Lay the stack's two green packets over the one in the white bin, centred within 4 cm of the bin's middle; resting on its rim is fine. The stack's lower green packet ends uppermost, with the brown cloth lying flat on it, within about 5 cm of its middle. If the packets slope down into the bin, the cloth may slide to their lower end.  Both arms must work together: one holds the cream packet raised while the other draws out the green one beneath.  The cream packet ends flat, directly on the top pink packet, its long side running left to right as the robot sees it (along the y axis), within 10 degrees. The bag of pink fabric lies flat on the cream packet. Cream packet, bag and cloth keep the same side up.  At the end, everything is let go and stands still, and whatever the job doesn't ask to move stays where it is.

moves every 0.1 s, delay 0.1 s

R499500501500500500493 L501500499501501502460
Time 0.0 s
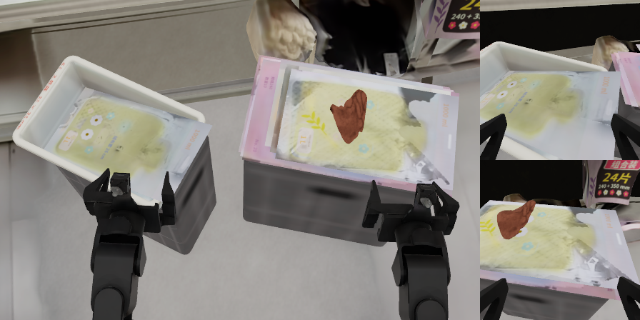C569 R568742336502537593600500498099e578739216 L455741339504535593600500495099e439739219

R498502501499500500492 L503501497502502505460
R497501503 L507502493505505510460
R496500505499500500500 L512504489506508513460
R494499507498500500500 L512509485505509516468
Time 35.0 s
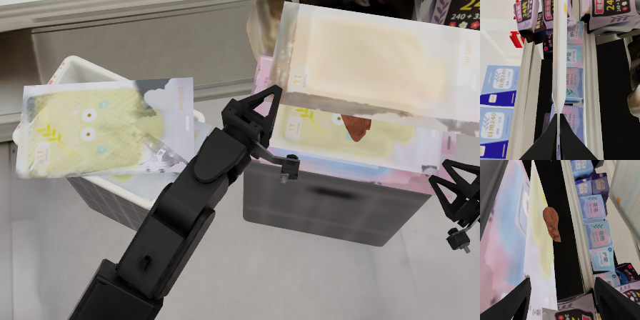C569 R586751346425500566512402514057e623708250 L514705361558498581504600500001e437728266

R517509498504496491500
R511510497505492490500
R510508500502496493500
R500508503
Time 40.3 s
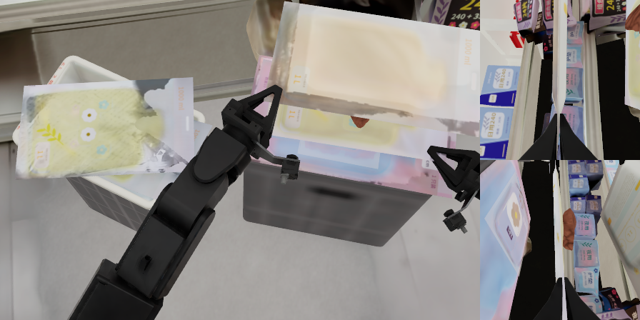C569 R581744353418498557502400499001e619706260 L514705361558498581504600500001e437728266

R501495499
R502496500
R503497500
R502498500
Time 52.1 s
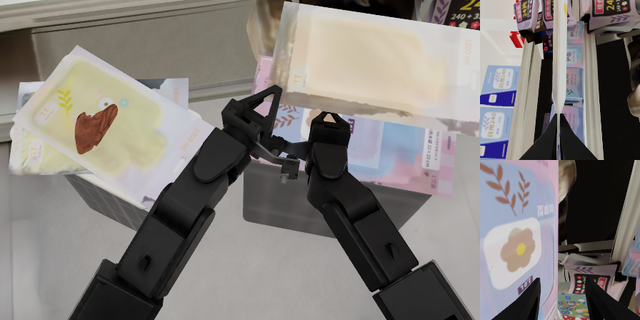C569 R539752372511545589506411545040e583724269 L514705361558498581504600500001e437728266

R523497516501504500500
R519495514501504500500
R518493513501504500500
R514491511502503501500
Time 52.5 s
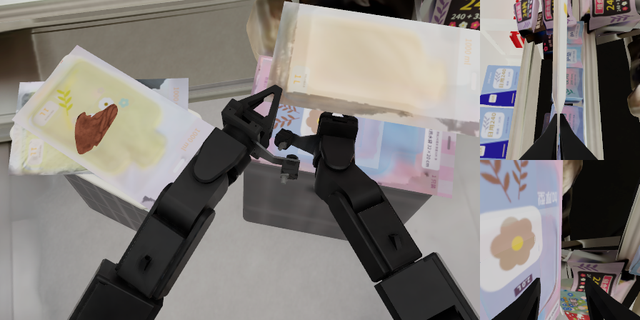C569 R543754375514547587507412547040e583723271 L514705361558498581504600500001e437728266

R510493507502502501500
R508496505
R508498504
R507499503
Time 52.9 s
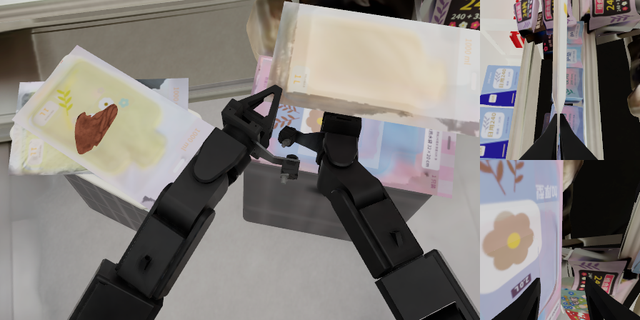C569 R545755376515547587507412547040e583722272 L514705361558498581504600500001e437728266

R506498502
R506496502
R506495502
R506495502
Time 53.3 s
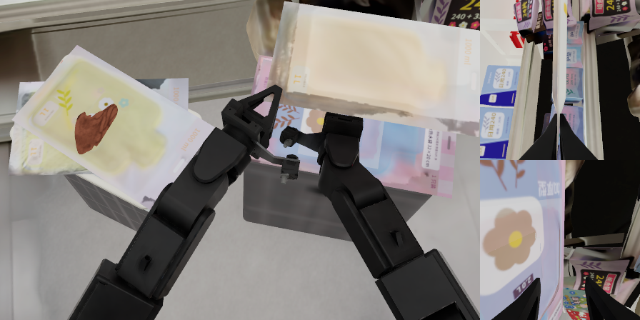C569 R546757377515547587508412547040e583722272 L514705361558498581504600500001e437728266

R506494502
R506494502
R503495501
R503496501
R503497501
R502498501
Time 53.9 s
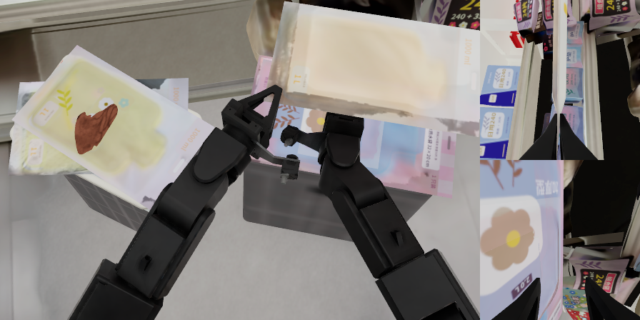C569 R546756377515547587508412546040e583722272 L514705361558498581504600500001e437728266

R502498500
R502499500
R502499500
R502500500
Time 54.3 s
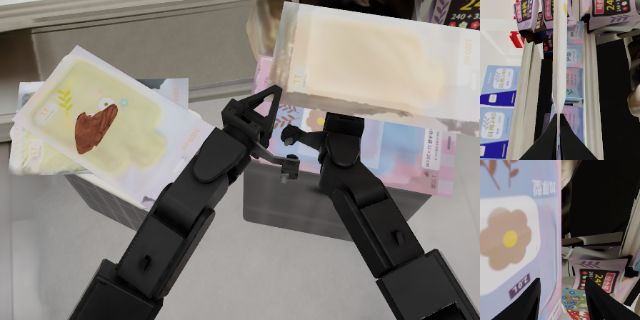C569 R546756377515547587509412546040e583722272 L514705361558498581504600500001e437728266

hold
hold
hold
R500503500
R500505500
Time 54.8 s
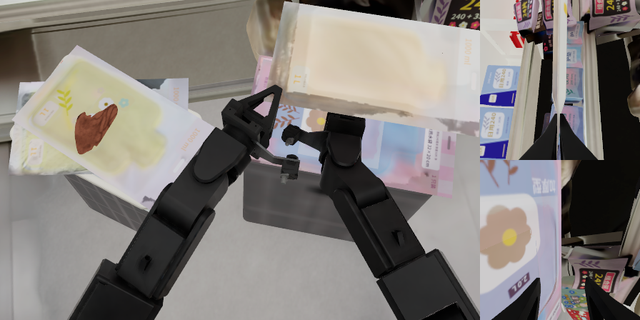C569 R547756377515546587509411545040e584722272 L514705361558498581504600500001e437728266

R500512498
R499518497
R498522489
R495522482
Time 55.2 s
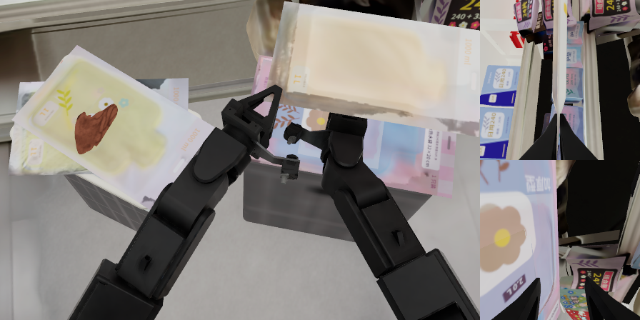C569 R548756378516544588510410543040e584722271 L514705361558498581504600500001e437728266

R492517474
R490516467497499500500
R491516463497499500500
R492514464497499499500
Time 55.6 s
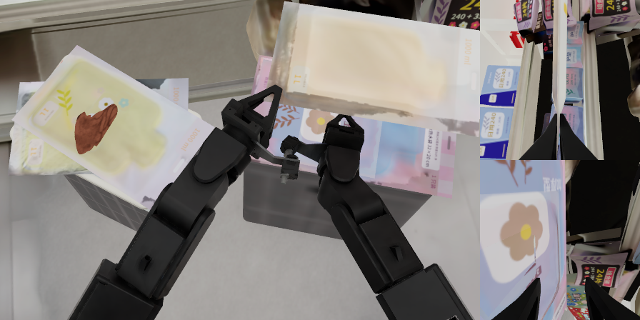C569 R546757371516544589511410542040e584725266 L514705361558498581504600500001e437728266

R492513467497498499500
R492514470497498499500
R495514479497499499500
R496514486497498499500
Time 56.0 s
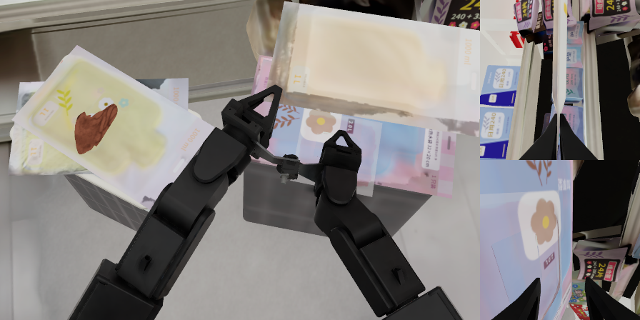C569 R544757362516544589511410542040e586728260 L514705361558498581504600500001e437728266

R497513490497499499500
R498514490497499499500
R498510491497499499500
R498506491497499499500
R498495492
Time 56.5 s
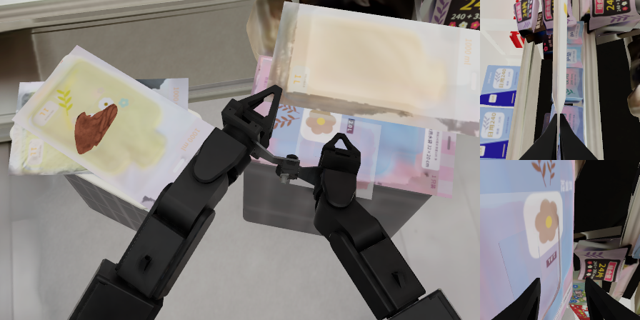C569 R544758361515544588510410543040e586728259 L514705361558498581504600500001e437728266

R498485493
R496485482504500500500
R492486471510500500500
R492499473506498499500
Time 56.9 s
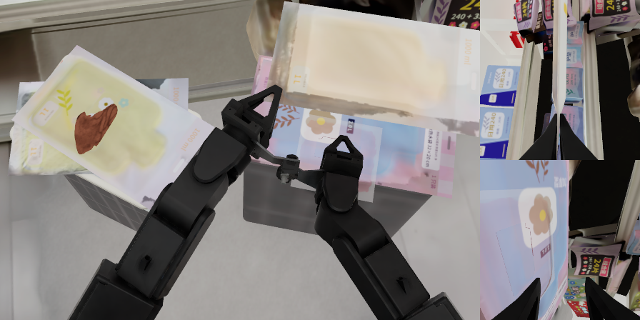C569 R544752357517541589509409540040e588729256 L514705361558498581504600500001e437728266

R490508471505498499500
R494501471511500498500
R491508465509498499500
R491519465510498498506
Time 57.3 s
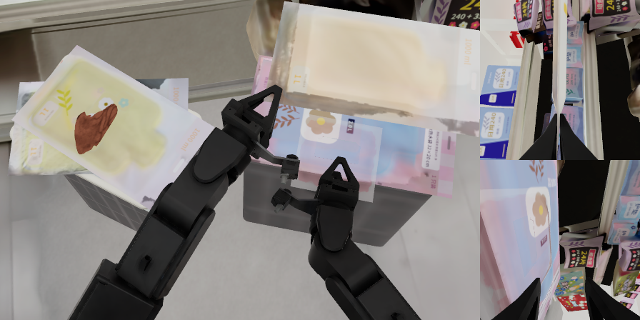C569 R542753346518528594507404528040e589732246 L514705361558498581504600500001e437728266

R494517473513499497506
R496524480507500497500
R496526484505500498500
R496521489506500498500
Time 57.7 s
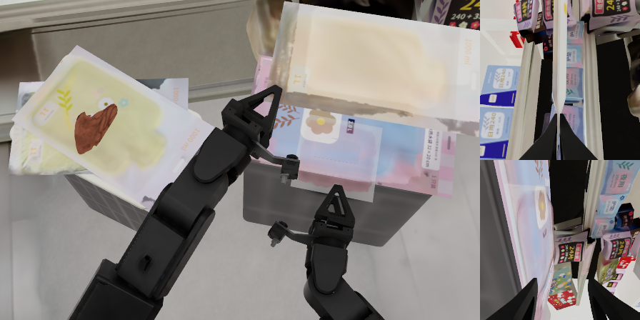C569 R542756336518509598503400509045e589734238 L514705361558498581504600500001e437728266

R494521491504500498500
R491519491503499499500
R491517495
R493515500499500500500
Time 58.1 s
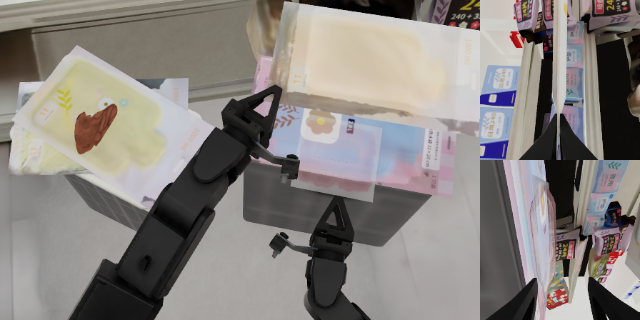C569 R542761334518500598500400500045e588735237 L514705361558498581504600500001e437728266

R493510503501500500500
R492507506
R493507507
R493502508
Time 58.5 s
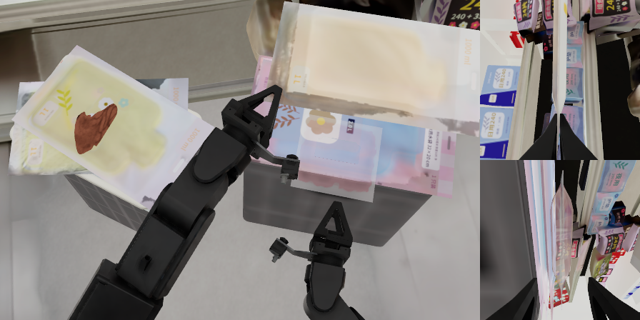C569 R543766333519501598499400501045e586735237 L514705361558498581504600500001e437728266

R493497509
R492495508
R492494507
R492494507
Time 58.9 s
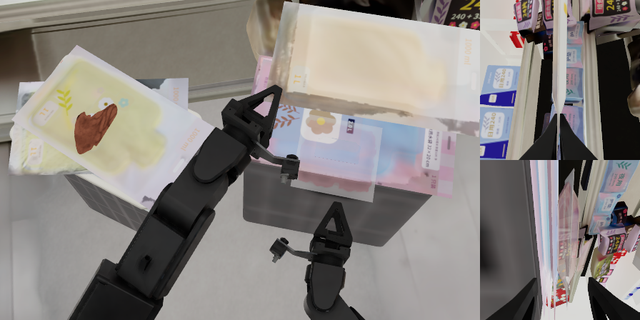C569 R543767333519501598499400501045e585735238 L514705361558498581504600500001e437728266

R492494507
R494496505
R497499502
hold
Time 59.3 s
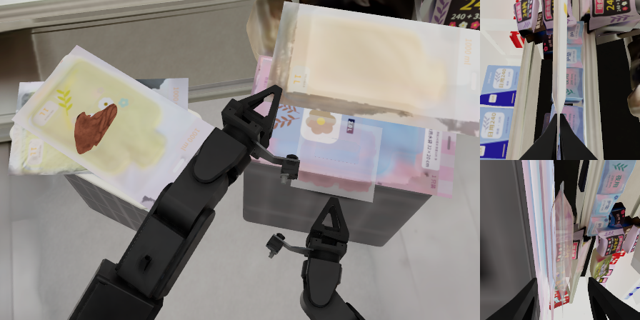C569 R541766335519500598500400500045e584736239 L514705361558498581504600500001e437728266

hold
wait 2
R500499504
R500499507
R501498516
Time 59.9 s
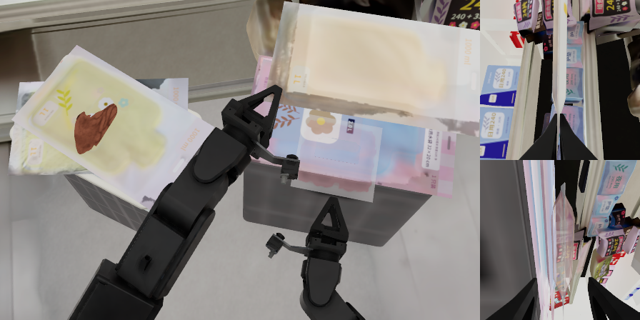C569 R541766336518500598500400500045e584735240 L514705361558498581504600500001e437728266

R503498522
R505498524
R506499522
R506502517
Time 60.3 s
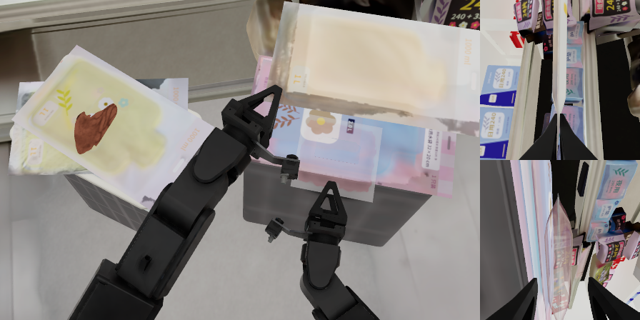C569 R540765343516499599500400499045e582735245 L514705361558498581504600500001e437728266

R507503514
R505503508
R505502503
R504501500
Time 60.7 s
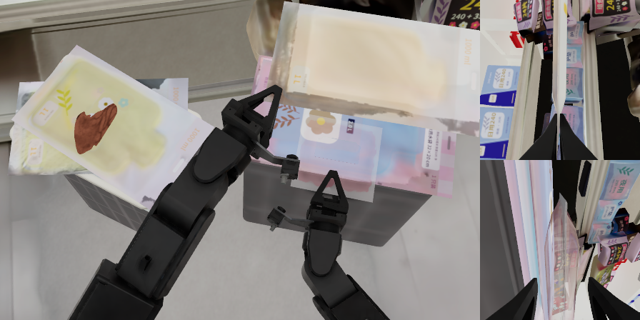C569 R541765348517499599499400499045e581734249 L514705361558498581504600500001e437728266

R503500500
R503500500
R503500500
R503500500501501501495
R502500499501500501495
R501503499499500500495
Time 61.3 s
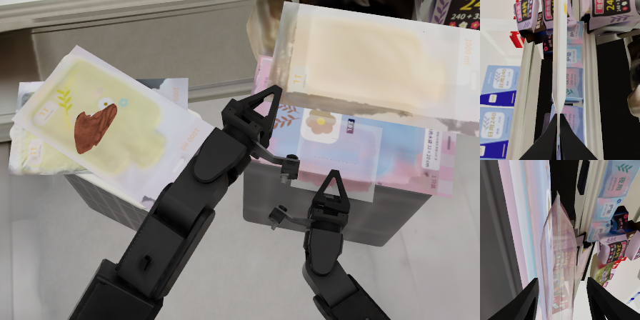C569 R542765348517498598500400498042e581734249 L514705361558498581504600500001e437728266

R501502499500500500495
R500500499500500500495
R500501499500500499495
R500500499501500500495
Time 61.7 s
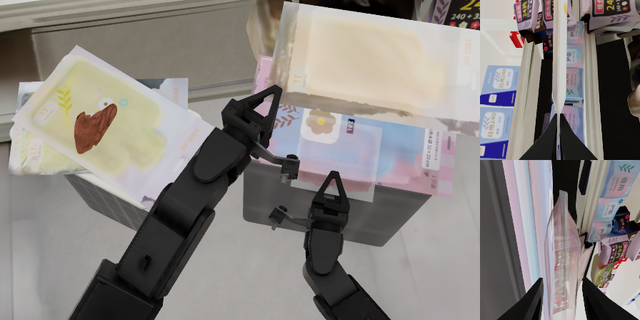C569 R542766348517499598500400499034e581734249 L514705361558498581504600500001e437728266

R500501499500500500495
R500502499499500500495
R499500499500500500495
R499498500501500500495
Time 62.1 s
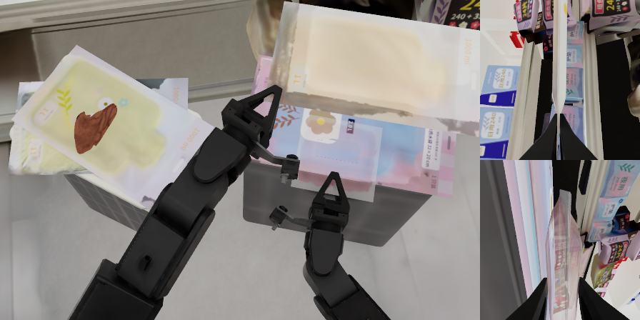C569 R542766348518499598500400499027e581734249 L514705361558498581504600500001e437728266

R499499500500500500495
R499500500500500500495
R499497500500500500508
R499495500
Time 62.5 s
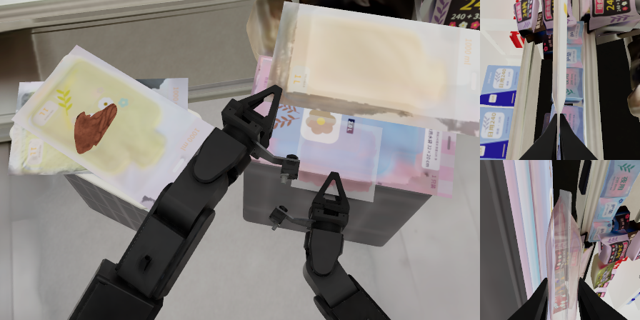C569 R542766348518499598500400499025e581734249 L514705361558498581504600500001e437728266

R500489500
R501483500
R502480499
R504482498
